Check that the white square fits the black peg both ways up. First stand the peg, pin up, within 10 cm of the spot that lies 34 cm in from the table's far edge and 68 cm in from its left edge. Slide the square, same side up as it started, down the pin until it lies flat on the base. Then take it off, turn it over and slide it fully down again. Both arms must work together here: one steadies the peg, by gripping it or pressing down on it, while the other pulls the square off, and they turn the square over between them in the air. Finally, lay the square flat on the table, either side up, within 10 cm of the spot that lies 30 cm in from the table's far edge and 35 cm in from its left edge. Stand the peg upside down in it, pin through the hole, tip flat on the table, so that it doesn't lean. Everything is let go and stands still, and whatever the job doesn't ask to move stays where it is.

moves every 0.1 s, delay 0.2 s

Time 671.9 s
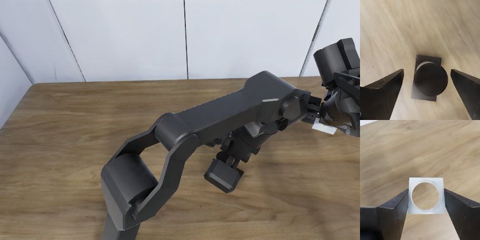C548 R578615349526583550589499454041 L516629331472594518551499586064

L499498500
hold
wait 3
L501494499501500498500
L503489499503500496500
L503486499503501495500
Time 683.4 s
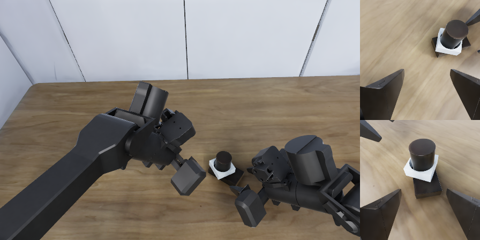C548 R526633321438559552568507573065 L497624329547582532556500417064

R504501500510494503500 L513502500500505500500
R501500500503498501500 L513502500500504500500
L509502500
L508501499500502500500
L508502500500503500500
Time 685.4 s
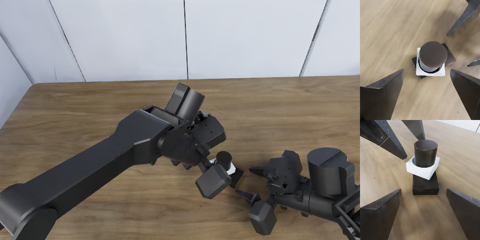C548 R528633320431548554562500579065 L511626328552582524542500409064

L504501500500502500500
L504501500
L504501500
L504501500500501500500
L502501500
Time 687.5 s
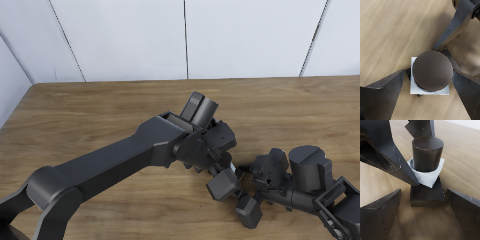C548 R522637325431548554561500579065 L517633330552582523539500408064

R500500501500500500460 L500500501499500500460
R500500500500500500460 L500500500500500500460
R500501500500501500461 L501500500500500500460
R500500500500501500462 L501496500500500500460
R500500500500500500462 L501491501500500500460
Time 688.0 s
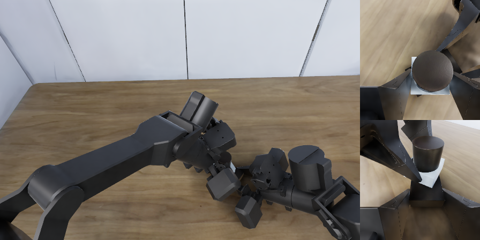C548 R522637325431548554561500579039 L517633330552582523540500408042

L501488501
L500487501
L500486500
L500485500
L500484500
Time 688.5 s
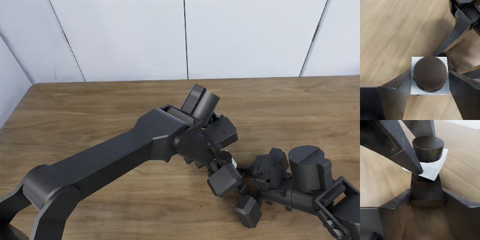C548 R523637325431548554562500578039 L518628330552582522540500408042

L500484500
L500484500
L500484500
L500489500
L500489500
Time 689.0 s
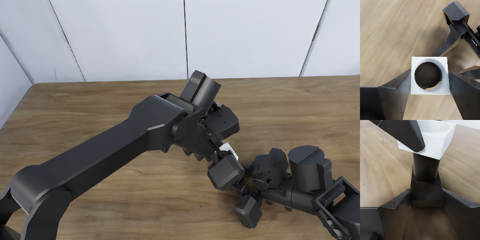C548 R523637325431548554562500578039 L518621330552582522540500408042

L500487499
L500484499
L500488500
R500500500500500500530 L500490500
R500500500500500500530 L500489500
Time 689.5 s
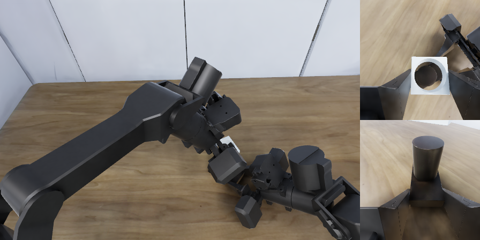C548 R523637325431548554562500578039 L518614330552582522539500408042

R503498497500500500528 L500488501500494494490
R507495494500500500508 L500490501500489489490
R508493493498500500500 L500492501500486486490
R508492493497501501500 L500490502500486485490
R506489496496502502500 L500491502499487485490
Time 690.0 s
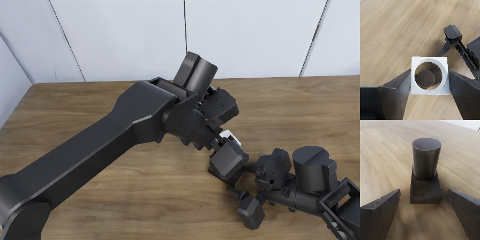C548 R525636323431549554562501578068 L518610330558576530550495414042

R504487498495503503500 L500491501499488485490
R503486499493504503500 L500491501498488484490
R504487500492505503500 L500491501498488484490
R504487501492505503500 L499491501498489483490
R504487501492505503500 L499491501498490483490
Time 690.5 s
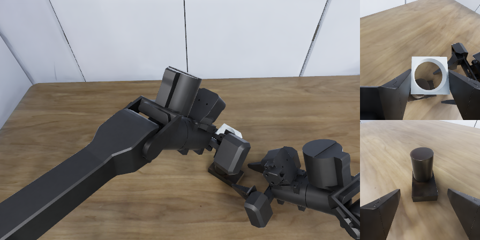C548 R527630322433551553566511574068 L518605331568560543565478427042

R503486501493505503500 L499491501497491483490
R503486501492506504500 L500490500497492482490
R503487501492506504500 L499491501497493481490
R503487502492506503500 L499491501497493481490
R503487502493506503500 L500491500496494482490
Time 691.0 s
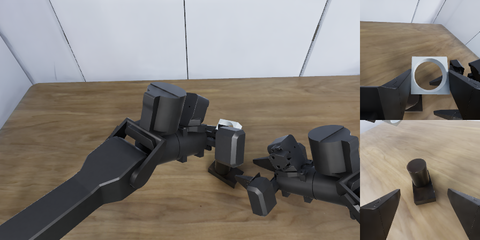C548 R528623323435554552572525565068 L518601332575540553566455440042

R503486501493506504500 L500491500496495481490
R503487501492506504500 L499491501496496481490
R502487501492505503500 L499491500496496481490
R502486501492505503500 L499491500496497481490
R502486501492506504500 L499491500496498480490
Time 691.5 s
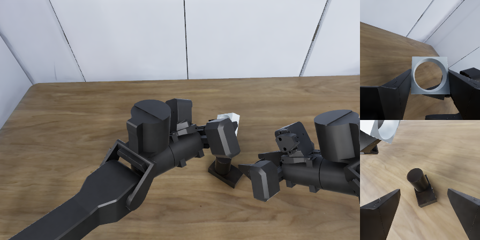C548 R530616324437558552577536553068 L518596333579518558553432450042

R501486502491507504500 L499492500496499480490
R501487502490507504500 L499490500497500480490
R501487502489508505500 L499491501496501481490
R500487502487509507500 L499491501496502481490
R499487503486510507500 L499491500496502480490
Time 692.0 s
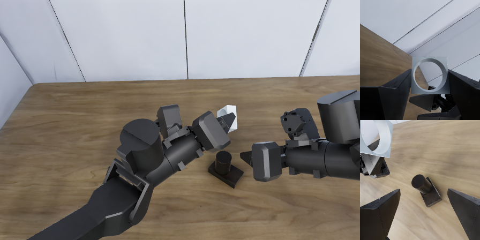C548 R531610325439561550579549537068 L517592333580495560528415456042

R499488503486511507500 L499491500496503480490
R498489503486511507500 L499491500497505481490
R498489503485511507500 L498492500497505481490
R498489503485511507500 L499493499497506481490
R498488503486512506500 L499492499497507481490
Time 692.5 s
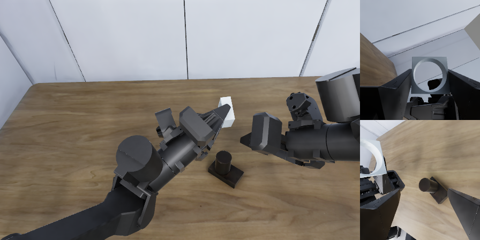C548 R530604327440566546577564508068 L516587333577472557495408461042

R497488503486512506500 L499495500498504489490
R497488503486512506500 L500498500499501497490
R496489503485511506500
R496488503485511506500
R496488503486512506500
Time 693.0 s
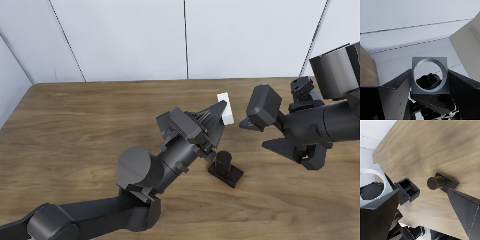C548 R529599328443571541568569476068 L516586333574461555479409465042

R495488502486512506500
R495488503486512506500
R495488503486512505500
R495488503486513505500
R494489502486512505500
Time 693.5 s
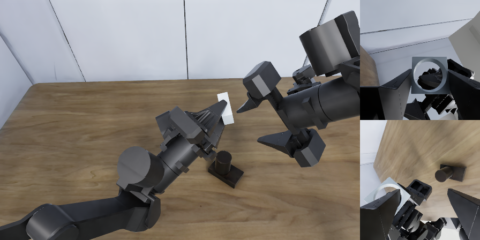C548 R527593330444575536553566447068 L516585333574461555478409465042

R497493502491508503500
R497493502493507502500
R496492502492507502500
R496492502491508503500
R496494501492507502500
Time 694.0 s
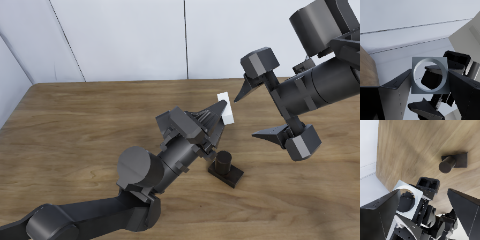C548 R524589331445578531539557428068 L516585333574461555478409465042

R497494502493507502500
R496494501493506502500
R497495501494506502500
R497495501494505501500
R498495501495505501500
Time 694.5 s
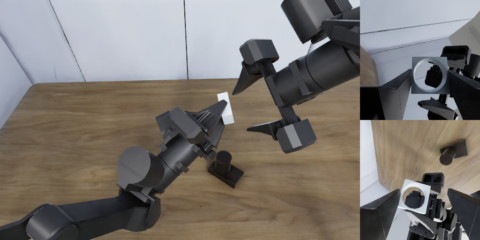C548 R523586332446580528528548417068 L516585333574461555478409465042

R498496501495505501500
R498497501496504501500
R498497501496504501500
R498496501496504501500
R498496501496504501500
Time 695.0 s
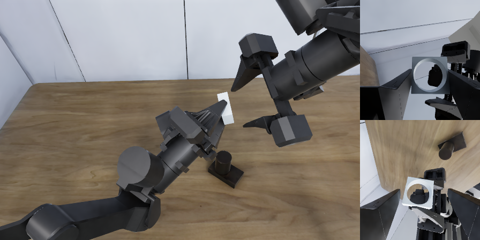C548 R522584332447581526521542412068 L516585333574461555478409465042

R498496501496504501500
R498497501496504501500
R498497501496504501500
R498496501496504501500
R498496500496504501500
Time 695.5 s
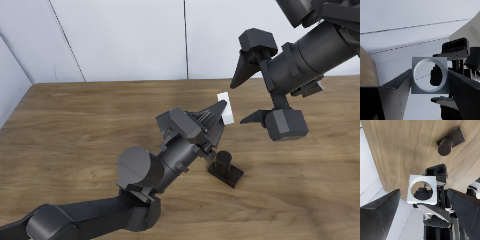C548 R521583333448582524514536408068 L516585333574461555478409465042

R498497500497503501500
hold
hold
hold
hold
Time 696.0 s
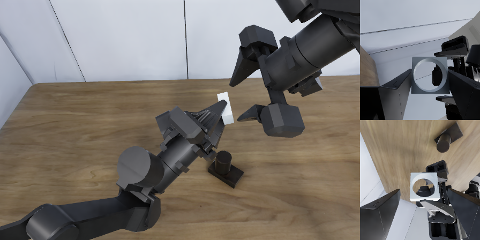C548 R520581333448582523510533406068 L516585333574461555478409465042

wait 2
R498503501
R494507502500499500500
R493510503
R493511504
R494510503
R495507502
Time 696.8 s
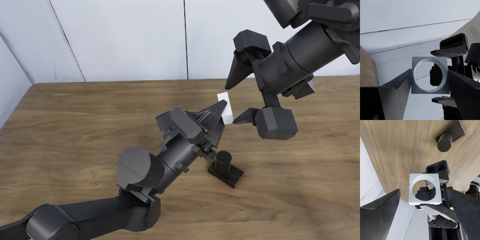C548 R518585334448582522511533406068 L516585333574461555478409465042

R497505502
R499503501
R500502501
hold
R500500500500500501460
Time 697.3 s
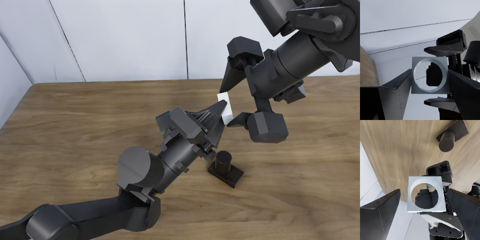C548 R516587334448582522511533406068 L516585333574461555478409465042

R500501500500500500460
R500501500500500500460
R500500500500500500460
R500500500500500500460 L500500501500500500524
R500500500500500500460 L500500500500500500524
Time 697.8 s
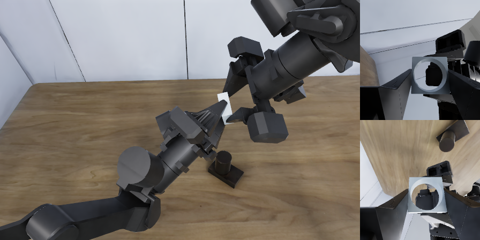C548 R516587334447582523511533406042 L516585333574461554478409464042

L496503497500500500523
L492505495500500500505
L490505494
L491505493
R500503500504496498490 L490506493500499502500
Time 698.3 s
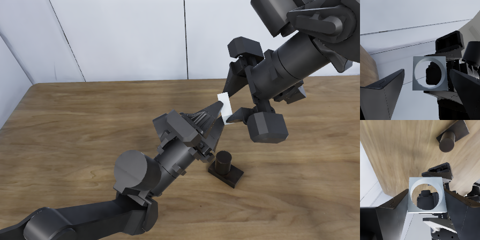C548 R516587334448582523511533406041 L513586332574461555478409464064

R500507500509491495490 L490506493501498503500
R500509500511489493490 L490508496501496508500
R501508500511490493490 L489507498502493512500
R501508499511490493490 L489508500503491515500
R501508499511489493490 L489508500503491517500
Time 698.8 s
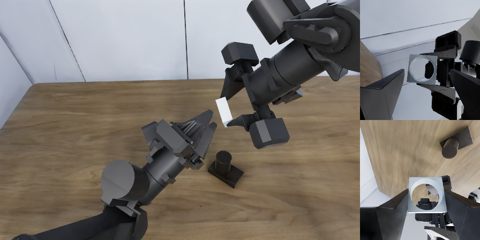C548 R516590334451583526526543413041 L509590330575468558489408462064

R501509500511489493490 L489507501503492517500
R500509500511490493490 L488506501502492516500
R500509500510490493490 L488506501502493516500
R501508500510490493490 L488506501502493516500
R501508500510490493490 L488506501502494517500
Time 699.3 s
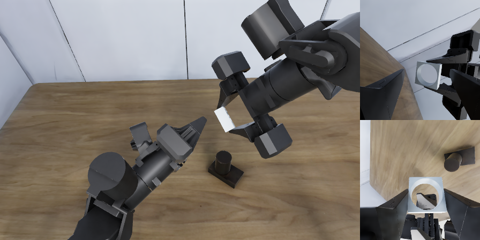C548 R516594334455583532546553429041 L503593330573486567521411459064

R500508499511489492490 L488506500502494517500
R501509500511489492490 L487507501502495517500
R500509499510490492490 L488507501502495517500
R500508499510490492490 L488507501501496517500
R500508500510490492490 L489507500501497518500
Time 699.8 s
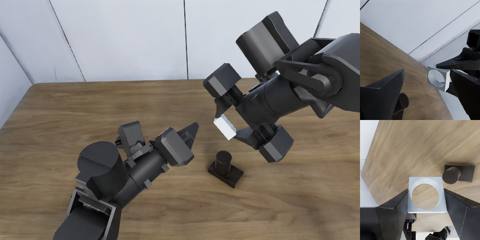C548 R516599333458583538565556449041 L497597330568505573549423459064

R501509500510490492490 L488507501501497518500
R501508500510490492490 L488507501501498518500
R500508499510490492490 L488507501500499518500
R500509499510490491490 L488508501499499519500
R500509500510490491490 L488508500499500519500
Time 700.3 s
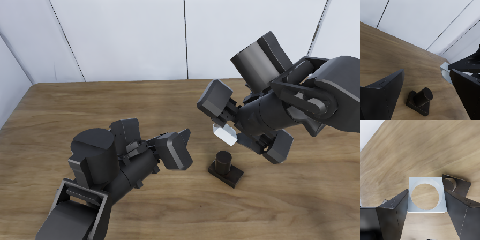C548 R516602333462581545580553471041 L491600331560524576572443461064

R501508500509490491490 L488508500499501519500
R501509499509490491490 L488508501498502518500
R500509499510490491490 L489509501498503519500
R500509499510490491490 L489509501497504518500
R500508500510490491490 L490510501496505518500
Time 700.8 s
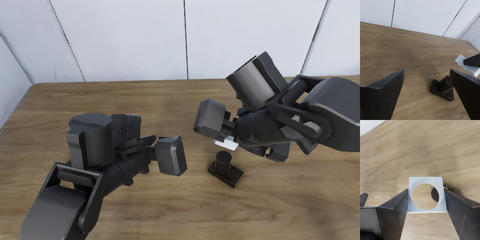C548 R516607332466579551590543495041 L485604331552545573585467460064

R501509500509491490490 L491511501496505516500
R501509500509491490490 L493512500496505514500
R500505500505494494490 L495508500497503508500
R500505499505495495490 L496506500497503507500
R501505500506495494490 L496508501496504507500
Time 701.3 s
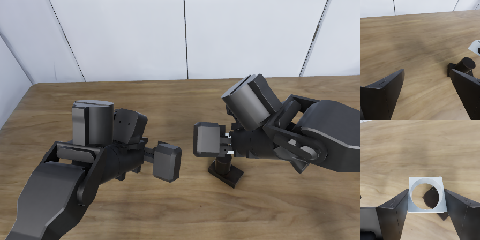C548 R515611332468576557595528516041 L481610330545561565587486453064

R500506499506494494490 L496508500497504507500
R500504500505494494490 L497508500497504506500
R500505500505495494490 L498507500497504506500
R500505500505495494490 L497507501497504506500
R501505500504496495490 L497506500497503505500
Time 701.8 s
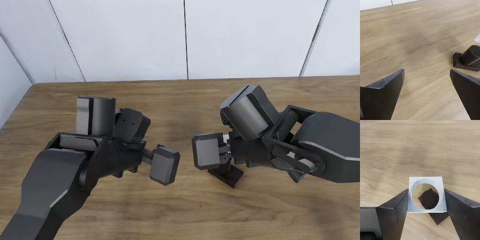C548 R515613332470574560595517526041 L480613330542570558585492448064

R501503500504497496490 L498506500497503505500
R501503500504497496490 L498505500498503504500
R500503500504497496490 L498504500498503504500
R500503500503497497490 L498504500498503503500
R500503500503497497490 L499504500498503503500
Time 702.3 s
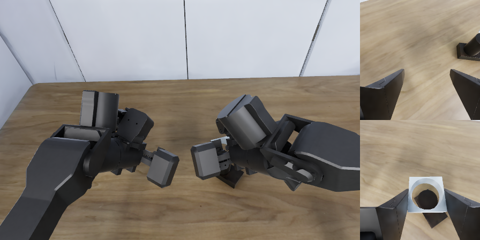C548 R515615332471572563594508534041 L478616330539575553583496444064

R500503500503497497490 L499504500498502503500
R500501500502499498490 L499502501
R501501500501499499490 L499502501499502502500
R500502500 L498504500498502502500
R500504500501499498490 L499504500498503503500
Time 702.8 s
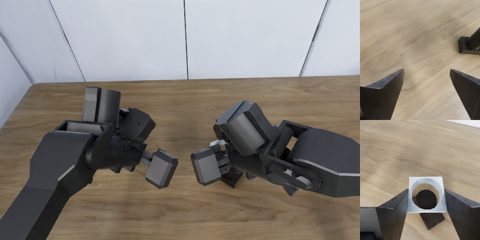C548 R515616331472571565593503537041 L478618330538578549581498441064

R500504500 L499504500498503503500
R501504500501499498490 L499504500498503503500
R501504500 L498504500498503502500
R501504500501499499490 L498504500498502502500
L499502500
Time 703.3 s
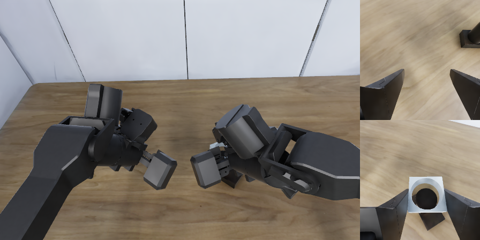C548 R515618331472571565592500539041 L477620330536582545578500437064

hold
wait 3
R501501500
R501503499
R500505499
R500507500
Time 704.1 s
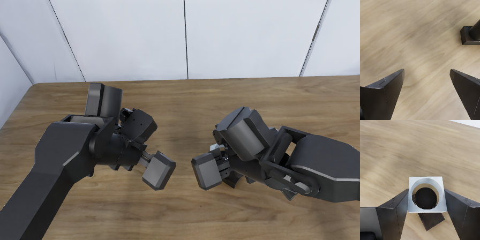C548 R516619331472570565592500539041 L477620330536583543577500436064

R500507500
R500508500
R499509500
R500510500
R500511500
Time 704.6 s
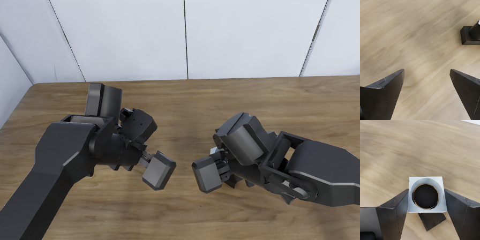C548 R516622331472570566592500539041 L477620330536583543577500436064

R499511500
R499511500
R500511500
R500511500
R500511500
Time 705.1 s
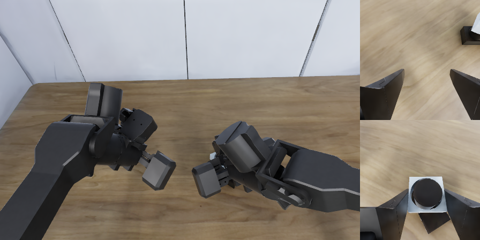C548 R516627331472570566592500539041 L477620330536583543577500436064

R500510500
R500510500
R500507500
R500505500
R500502500
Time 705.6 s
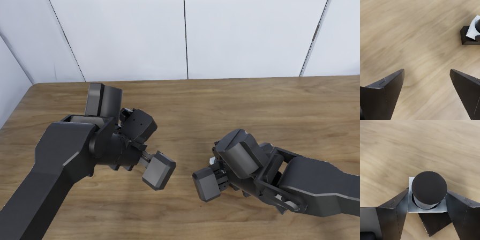C548 R516632331472570566592500539041 L477620330536583543577500436064

hold
R500500500500500500524
R500501500500500500524
R502499496500500500523 L506501500501503500500
R504498491 L511502500500505500500
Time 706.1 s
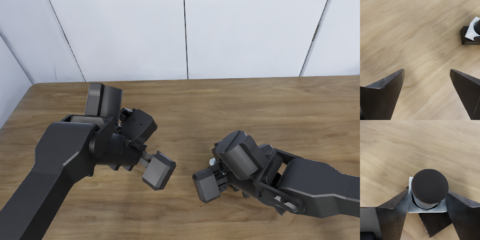C548 R516632331472570566592500539060 L477620330536583543577500436064

R505497488 L514503500500506500500
R505497488 L514502500500505500500
R506497488 L514502500500506500500
R505497488 L513502499500506500500
R506498489500497501500 L513502500500505500500
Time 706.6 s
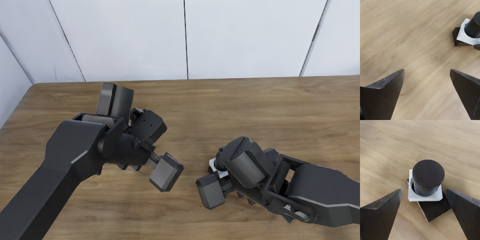C548 R518631326472570566592500540065 L483621330540583540571500430064

R507499490499494502500 L514503499500505500500
R509503493500489504500 L514503500500505500500
R509504496502484506500 L514502500501505500500
R509505497505483506500 L513502500500505500500
R508504497507483506500 L514502500500506500500
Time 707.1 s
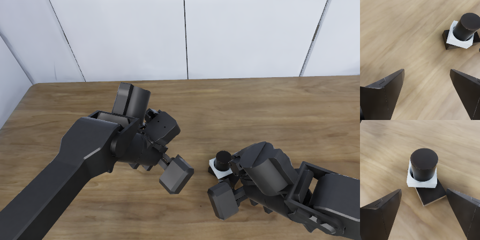C548 R522631322460568561586505551065 L489623329543583536564500423064

R508505498509485506500 L513502500500505500500
R509504498510486506500 L514502499500505500500
R508504498512486505500 L514502500500505500500
R508504498513487504500 L514502500501505500500
R505503499508493502500 L514502500501505500500
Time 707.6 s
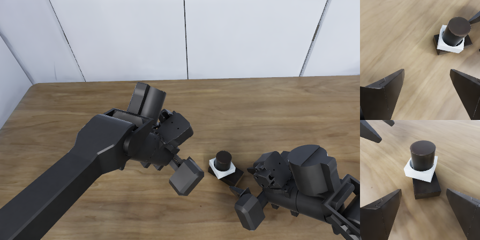C548 R527633321438554557569504572065 L496624329546583532557500418064

R501500499503498501500 L514502500500505500500
L513502500500504500500
L513502499500504500500
L509501500
L508500500500503500500
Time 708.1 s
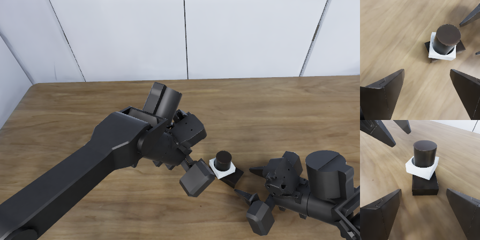C548 R527633321433548556564500577065 L502625329549583529550500414064

L508501500
L509501500500503500500
L508501500
L507500501501502499500
L508501500501503499500
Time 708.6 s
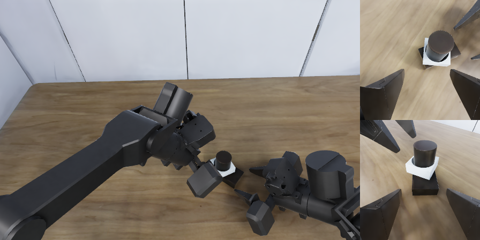C548 R527633321433548556564500577065 L506626329550583526547500412064

L507501500
L506501500
L505501500500502500500
L505500500
L505500500
